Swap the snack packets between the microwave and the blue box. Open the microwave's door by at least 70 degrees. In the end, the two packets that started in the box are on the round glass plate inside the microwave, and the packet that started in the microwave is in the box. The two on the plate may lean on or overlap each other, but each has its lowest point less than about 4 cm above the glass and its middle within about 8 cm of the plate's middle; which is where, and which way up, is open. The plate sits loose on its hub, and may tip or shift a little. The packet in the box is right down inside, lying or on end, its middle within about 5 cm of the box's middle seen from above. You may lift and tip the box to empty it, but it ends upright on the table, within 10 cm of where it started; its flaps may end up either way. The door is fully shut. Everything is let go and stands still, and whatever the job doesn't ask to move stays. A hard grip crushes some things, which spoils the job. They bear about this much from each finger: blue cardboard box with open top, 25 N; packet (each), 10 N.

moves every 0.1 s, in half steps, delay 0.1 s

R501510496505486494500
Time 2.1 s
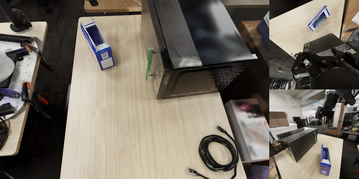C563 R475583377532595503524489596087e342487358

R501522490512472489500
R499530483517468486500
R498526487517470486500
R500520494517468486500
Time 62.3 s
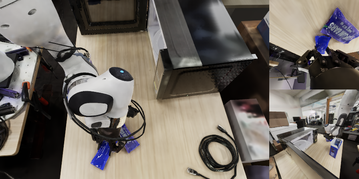C563 R472672275478586455590500456043e421523336

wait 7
R498486496
R497474492
R497448492
R497430495
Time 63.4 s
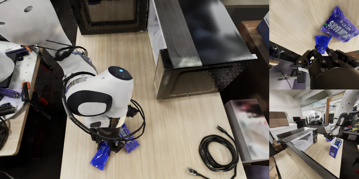C563 R472669275478586455590500456042e420521336

R497418500
R495418503
R496452502e477470517
R496486502e495492512
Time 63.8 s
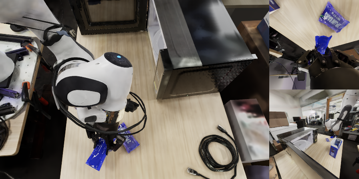C563 R472655274478586454590500457042e413513338

R499508502
hold
R502492494
R500494497
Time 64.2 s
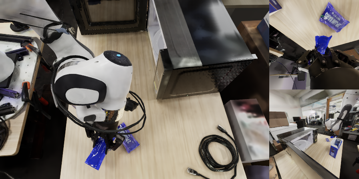C563 R472654274478586455590500456042e413512339

hold
hold
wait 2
R508488528500488500500
R516476553500476500500
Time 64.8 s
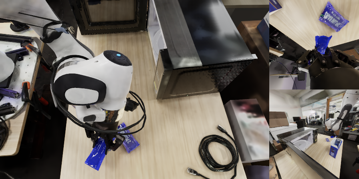C563 R472653275478586455591501458042e412511340

R515470563498476499500
R513472556498476499500
R516476553498474499500
R516478556498476499500
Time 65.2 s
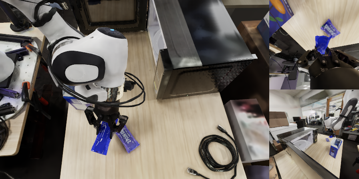C563 R475648285486586452596500473042e408506344

R514472557497476500500
R516472556497474500500
R514474554498476499500
R514476557498476499500
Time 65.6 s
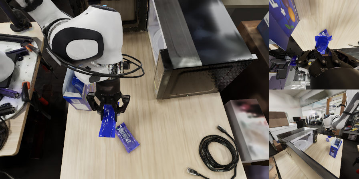C563 R479641299497586449600500494042e402501349

R516476558498472499500
R514478557498474499500
R512480557497476497500
R515482560496474499500
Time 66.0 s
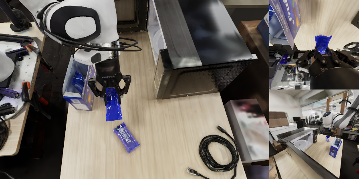C563 R482636311507585448599500513042e397497352

R513484559497476497500
R513484559497476497500
R512486560497474497500
R510490559497476497500
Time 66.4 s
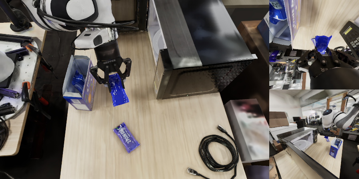C563 R485633322516584448596500530042e394495355

R511490562495476496500
R512492563497474495500
R511494562497478495500
R509494560497476495500
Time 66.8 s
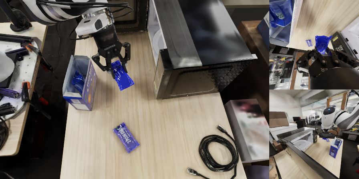C563 R488631338529582451587499549042e391494358

R512494563495474496500
R508496562497476495500
R511496562497476495500
R511496564497474495500
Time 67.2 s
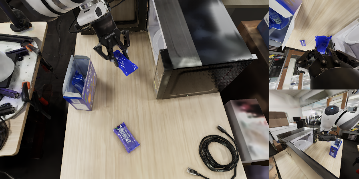C563 R490630351540580455576498565042e389493360

R508496562497478495500
R509496563495478496500
R512494566495474496500
R513496561497476495500
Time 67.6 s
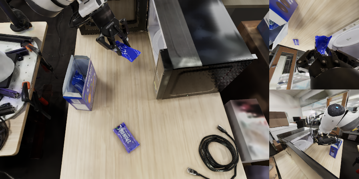C563 R491629362548578460565498576042e389493362

R513500561497476495500
R517502567497474495500
R519502564497476495500
R527508557498476493500
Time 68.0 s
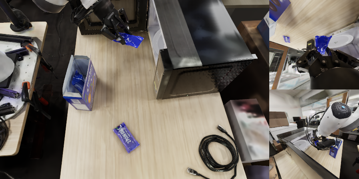C563 R494628376558575468549499587042e390494365

R534516555497476492500
R539518557498476490500e533522529
R545522552498480490500e539528531
R550524546499480489500
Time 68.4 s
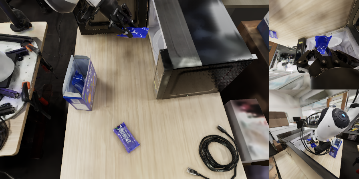C563 R500631388567571477533500594042e395497368

R557530541499480489500
R538524527501486493500
R536522528501488493500
R545522530498484490500
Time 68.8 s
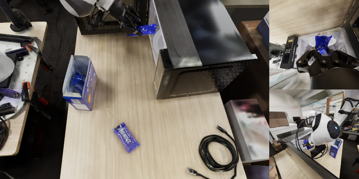C563 R510636396574565486519500598042e404504373

R560534538498482487500
R540530527501488493500
R541522519502492494500e537532487
R551520517501490493500e541536480
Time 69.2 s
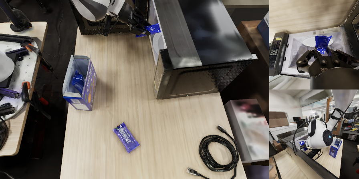C563 R519641402580560492510500600042e412511375

R565534519499490492500
R564542515500492494500
R565530513501496496500
R558522502e538546477
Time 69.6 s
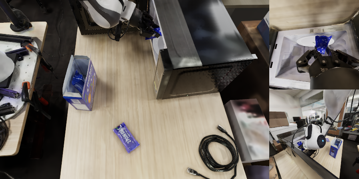C563 R531646405583556496504501600042e420520373

R551528499501498498500e537548472
R541528498
R533526504
R525520511
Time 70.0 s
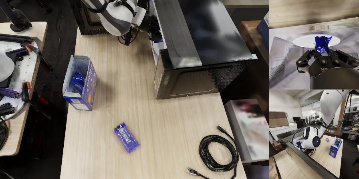C563 R541651404584555497504500600042e426528369

R519518503
R515518497e516522482
R510516501e513520479
R510516501
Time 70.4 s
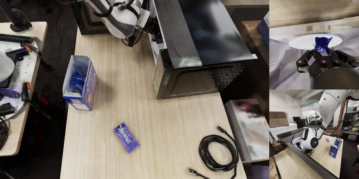C563 R544654405584555497504500600042e429533369

R510514501
R510514506
R509514502
R504510501500500500515
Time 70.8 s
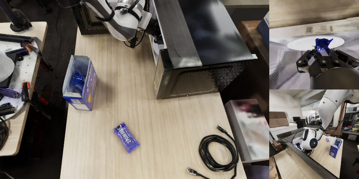C563 R546657405584555497504500600042e430536367

R502504501500500500515
R500502503500500500511e503504490
Re503504487
R500504500
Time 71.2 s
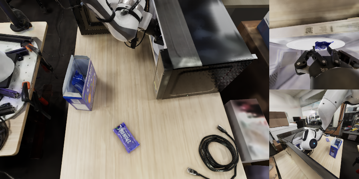C563 R547657405584554497504500600057e431537367

R500506497
hold
hold
hold
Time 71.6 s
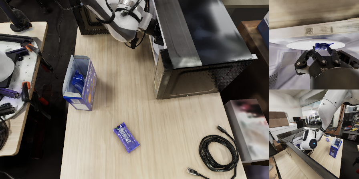C563 R547657405584555497504500600057e431537366

hold
hold
hold
hold
hold
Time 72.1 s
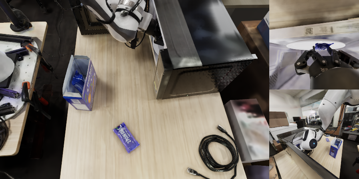C563 R547657405584555497504500600057e430536366

hold
R473474501
R448450503
R417428495502502504500
R407430486501506508500
R402440479500508513500
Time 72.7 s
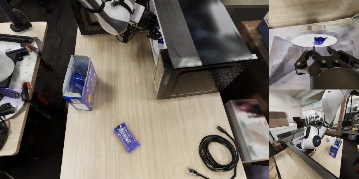C563 R536647405582557497504499600057e424524365

R401440481498508514500
R403440469500510516510
R407440455503512515510
R436458440504512514508
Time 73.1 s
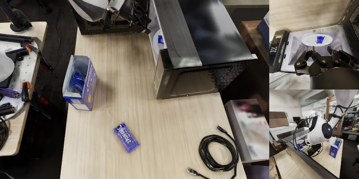C563 R518637402577564493509500600060e411508365

R462472433502514510500
R478482434502514510500
R481488458502508507500
R484482454503508505500
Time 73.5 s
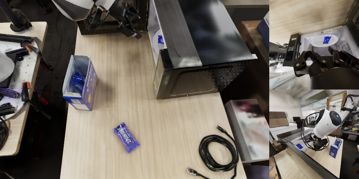C563 R508629388570570488518498598068e401500361

R488488440503512505500
R486486425503514508500
R490486450503510505500
R488488453503510505500
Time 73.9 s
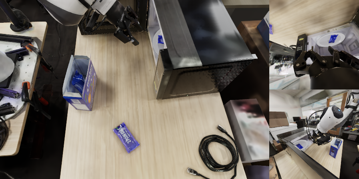C563 R507627377566573485525497597068e397497358

R487492444503512505500
R483486425503514508500
R489486448503510505500
R489494454503510505500
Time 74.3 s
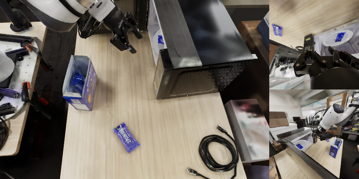C563 R505625365562576482533496594068e394496356

R487498444503512505500
R484498423503512508500
R489494448505508507500
R489498454503510505500
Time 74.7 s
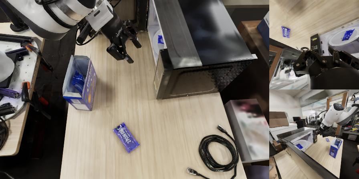C563 R502624352557580479540495591068e392495353

R487504444503514505500
R484506426503514508500
R488502450503508505500
R491504455503508505500
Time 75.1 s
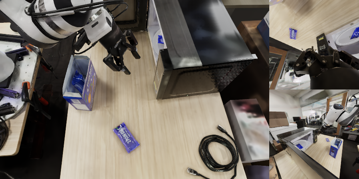C563 R500625340551582476548495588068e392495350

R489510446505512507500
R487512426505514510500
R490508450503508505500
R491508458503510505500
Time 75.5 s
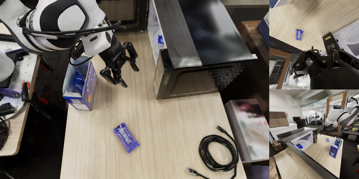C563 R498627328546585475554496584068e392495347

R489510446503514505500
R486514425505514507500
R492510451505508504500
R494516458503508505500
